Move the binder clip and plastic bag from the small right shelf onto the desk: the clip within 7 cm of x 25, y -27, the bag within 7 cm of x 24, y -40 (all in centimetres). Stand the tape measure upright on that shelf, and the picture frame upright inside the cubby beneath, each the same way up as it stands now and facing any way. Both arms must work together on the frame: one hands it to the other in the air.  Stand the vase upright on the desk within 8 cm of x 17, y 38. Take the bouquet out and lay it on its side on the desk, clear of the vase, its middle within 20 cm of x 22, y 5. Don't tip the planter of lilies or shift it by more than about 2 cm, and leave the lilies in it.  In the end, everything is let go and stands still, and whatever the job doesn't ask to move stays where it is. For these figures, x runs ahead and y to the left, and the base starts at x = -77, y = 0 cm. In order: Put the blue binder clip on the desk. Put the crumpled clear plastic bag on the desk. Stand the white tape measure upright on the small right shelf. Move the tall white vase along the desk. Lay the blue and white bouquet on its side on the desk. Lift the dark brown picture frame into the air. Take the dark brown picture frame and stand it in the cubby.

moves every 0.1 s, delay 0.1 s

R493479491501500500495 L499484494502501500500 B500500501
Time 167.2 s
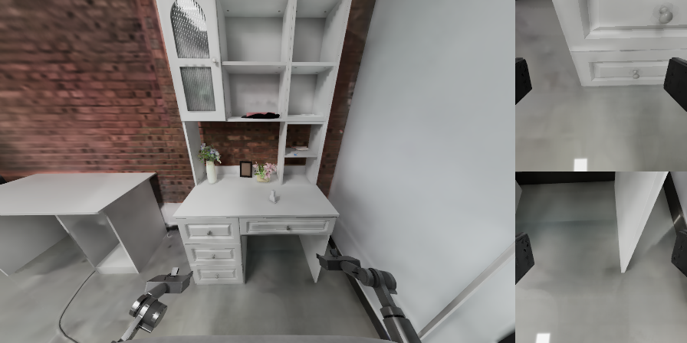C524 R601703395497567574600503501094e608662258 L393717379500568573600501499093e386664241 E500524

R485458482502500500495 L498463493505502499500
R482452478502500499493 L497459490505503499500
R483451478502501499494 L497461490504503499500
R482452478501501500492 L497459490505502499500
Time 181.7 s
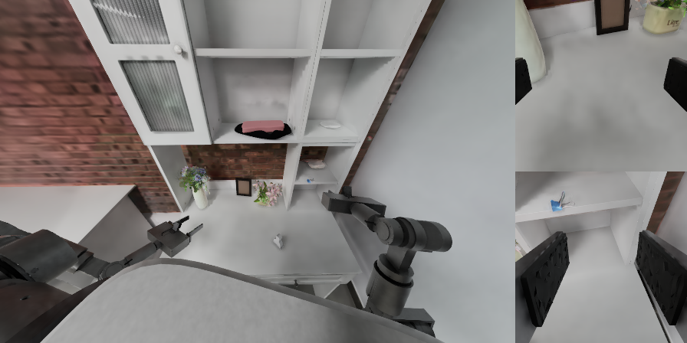C536 R586616365517550585598500480045e586646268 L419667363545535582587501451093e318596303 E514537

R488509521500506501500e499495507
R487511526500507501500e498493510
R485513530501508500500e498492512
R485514532502509499500e499491512
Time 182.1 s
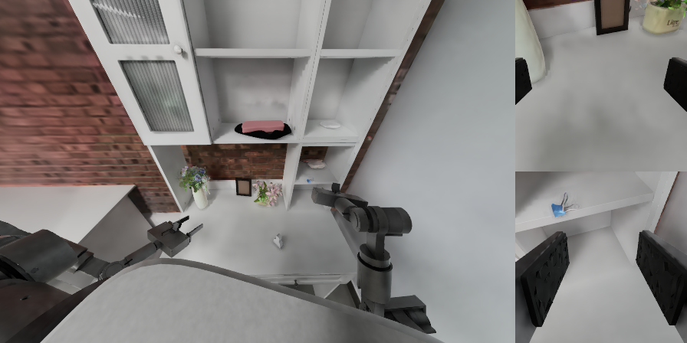C536 R581621375524551583596503471045e586644271 L419667363545535582587501451093e318596303 E514537

R485514533504509497500e499490513
R487513533506510496500e499490513
R489512533508509494500e499489514
R492509532509508493500e500489514
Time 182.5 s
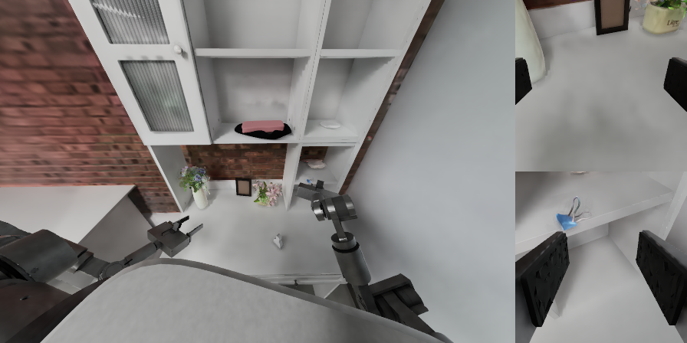C536 R576628389538544582590502457045e585640276 L419667363545535582587501451093e318596303 E514537

R495506530510506493500e500489513
R496502527511505492500e500490512
R498500524511504492500e500490511
R499498522510502492500e500491510
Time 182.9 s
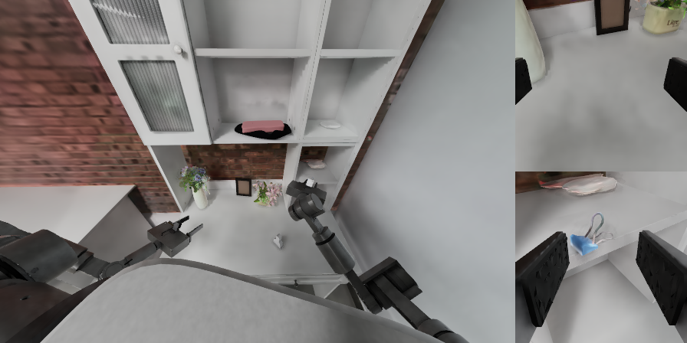C536 R574631401549527583586501449045e585636282 L419667363545535582587500451093e318596303 E514537

R501497518508501493500e501492508
R501497512506501495500e501494506
R500497507504500498500e500496503
R499498503e500498501
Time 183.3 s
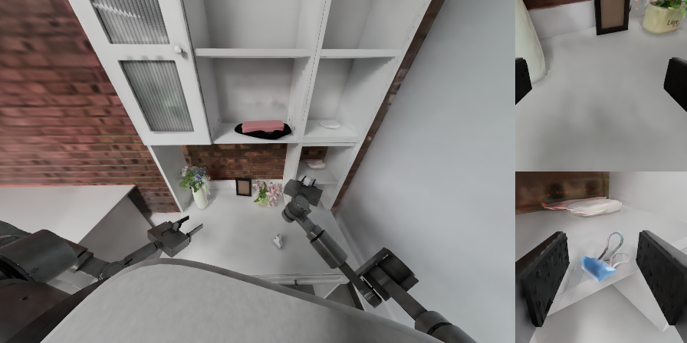C536 R574630407552514584585500447045e585633285 L419667363545535582587500451093e318596303 E514537

hold
hold
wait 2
R501500501500502500500
R502501502
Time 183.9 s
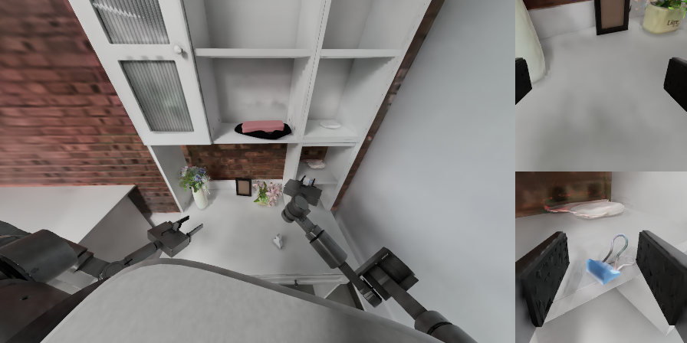C536 R574630408553513584585500447045e585633285 L419667363545535582587500451093e318596303 E514537

R501501502500502500500
R502502502500504500500
R501501502500503499500
R501501502500503499500
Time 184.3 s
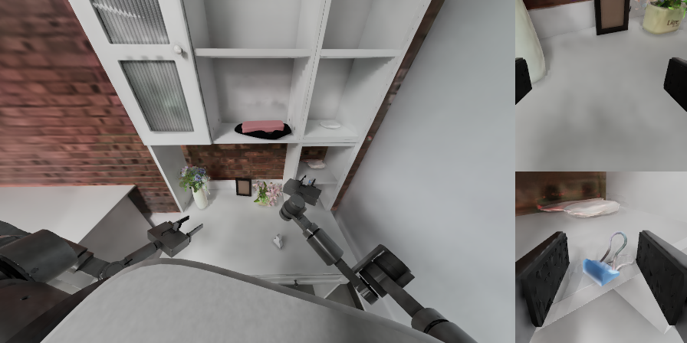C536 R575631409556512582583500444045e582631286 L419667363545535582587500451093e318596303 E514537

R502502502500503500500
R501501502500503500500
R502502501500503500500
R502501501500503500500
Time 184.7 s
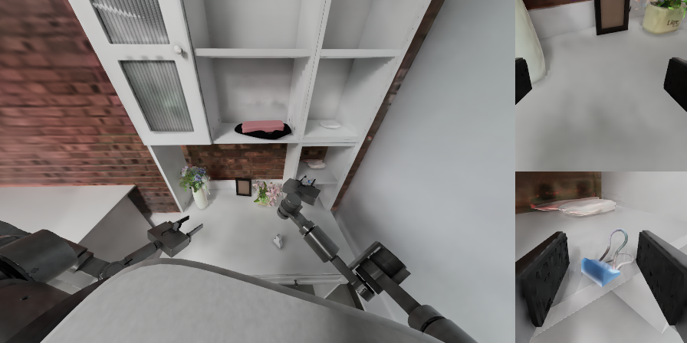C536 R575632410559512580580500441045e580629287 L419667363545535582587500451093e318596303 E514537

R501502501
R500502501
R500503500
R501503500
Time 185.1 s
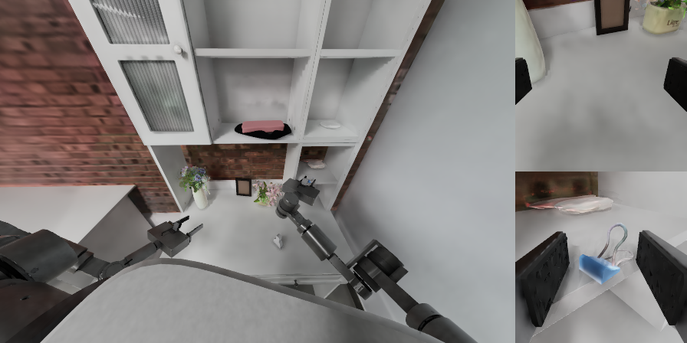C536 R576633410561512578579500439045e578628288 L419667363545535582587500451093e318596303 E514537

hold
R500502500
R500503500
R500503500
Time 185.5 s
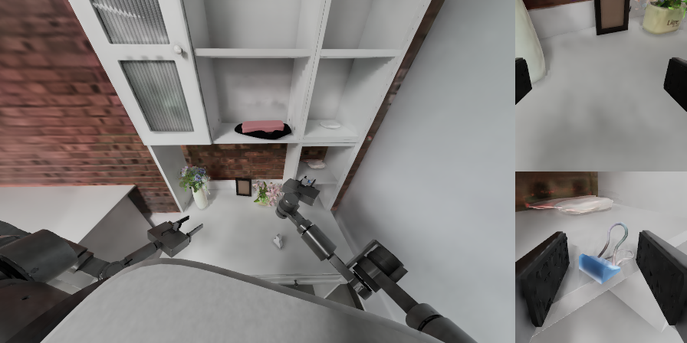C536 R576633410561512579579500439045e578628288 L419667363545535582587500451093e318596303 E514537

R500500500
R500500500
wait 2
R500500500500500500495
R500500500500500500495
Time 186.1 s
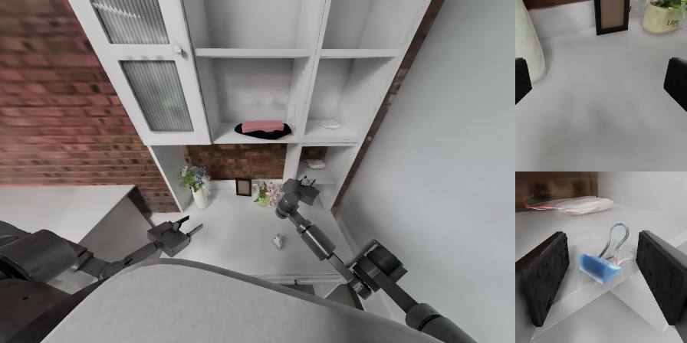C536 R576634410561511579579500439043e578628288 L419667363545535582587500451093e318596303 E514537

R500500500500500500495
R501500500500500500495
R501500500500500500495
R500500500500500500495
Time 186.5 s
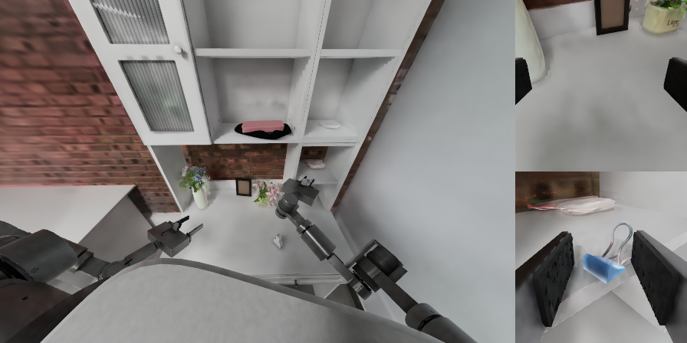C536 R576634410560511579579500439037e578628288 L419667363545535582587500451093e318596303 E514537

R500499500500500500495
R500500500500500500495
R500500500500500500495
R500499500500500500495
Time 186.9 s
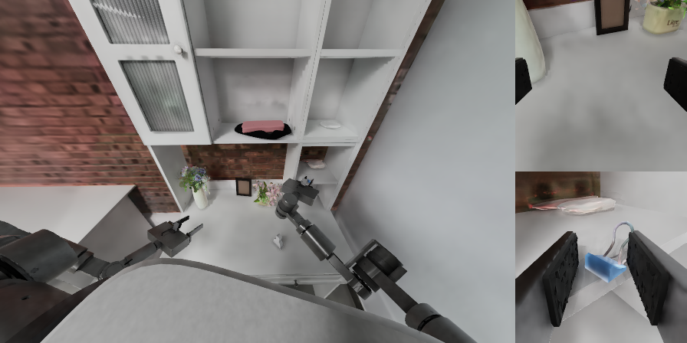C536 R575634410560511579579500439031e577628288 L419667363545535582587500451093e318596303 E514537

R500499500500500500495
R500499500500500500495
R500499500500500500495
R500500500500500500495
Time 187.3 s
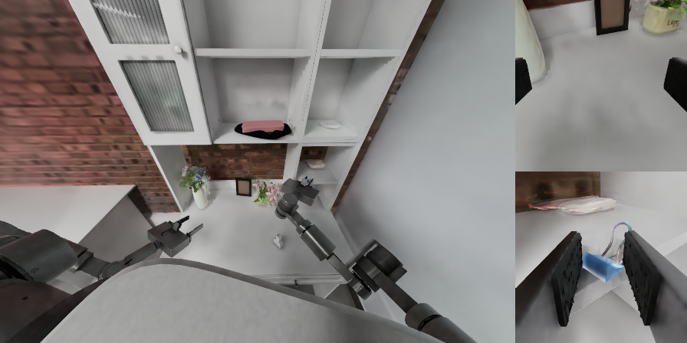C536 R575634410560511579579500439026e577628288 L419667363545535582587500451093e318596303 E514537

R500500500500500500495
R500499500500500500509
R500485498
R500470497
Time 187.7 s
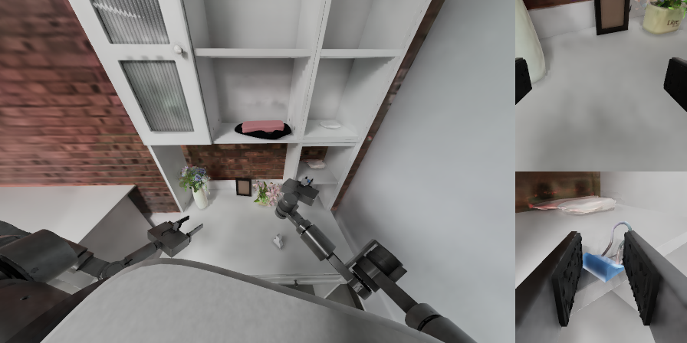C536 R575633410560512579579500439026e578628288 L419667363545535582587500451093e318596303 E514537

R500467482
R501469466
R501471458
R502473454
